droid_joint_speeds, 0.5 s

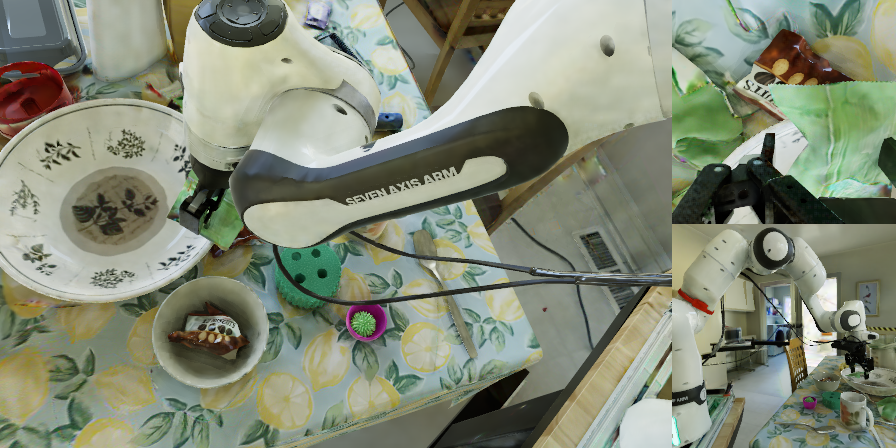R joints 8 38 13 -98 -14 142 8, 665 238 104, 13 5 -99, -34 94 0, 70. Camera 379 432 720, 22 -43 -88, -69 -70 17

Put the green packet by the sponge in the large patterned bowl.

[0.23, 0.28, -0.10, 0.46, 0.03, -0.10, 0.44, 0.40]
